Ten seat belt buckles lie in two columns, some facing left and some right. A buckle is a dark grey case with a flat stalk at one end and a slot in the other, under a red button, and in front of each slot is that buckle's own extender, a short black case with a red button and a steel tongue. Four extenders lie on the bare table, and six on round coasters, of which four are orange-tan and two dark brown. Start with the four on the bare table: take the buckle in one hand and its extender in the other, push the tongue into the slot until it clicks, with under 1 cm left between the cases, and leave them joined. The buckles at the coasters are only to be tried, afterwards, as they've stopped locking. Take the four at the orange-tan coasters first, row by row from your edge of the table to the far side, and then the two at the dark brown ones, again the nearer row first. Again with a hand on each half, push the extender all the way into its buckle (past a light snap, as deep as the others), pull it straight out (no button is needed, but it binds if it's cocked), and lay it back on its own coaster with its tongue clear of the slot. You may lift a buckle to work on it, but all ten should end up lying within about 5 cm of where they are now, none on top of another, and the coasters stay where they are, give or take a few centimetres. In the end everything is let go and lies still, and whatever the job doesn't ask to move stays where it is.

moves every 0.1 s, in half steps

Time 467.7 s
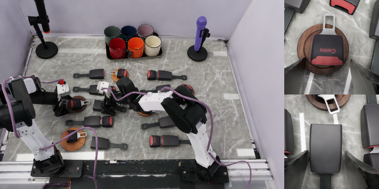C561 R465735365413549509511500599062 L431736365583551522529495404074

L507480509517506479500
L509486505513506490500
L508494507509506495500
L505500504506504498500
L504502502504504499500
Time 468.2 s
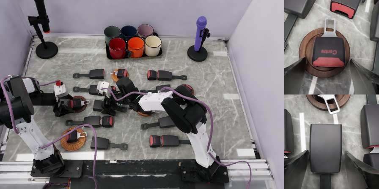C561 R465735365413549509511500599062 L431735365586545523528497404074

L502500503504504499500
L504500502504504499500
L504500502504504499500
L502496503504504499500
L502496503506504501500
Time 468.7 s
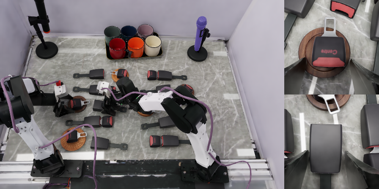C561 R465735365413549509511500599062 L431736365586545523527497404074

L502496503504504499500
L502496503
L504496502
L501496502
L501494502
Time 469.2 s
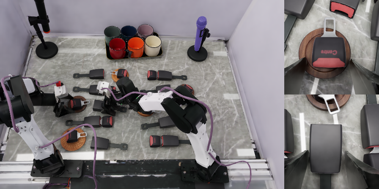C561 R465735365413549509511500599062 L432736365587544523526499403074

L501496502
hold
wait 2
R500498500500498503500 L500498497499498498500
R500496497498496504500 L502496493495498496500
R500496497 L502496493
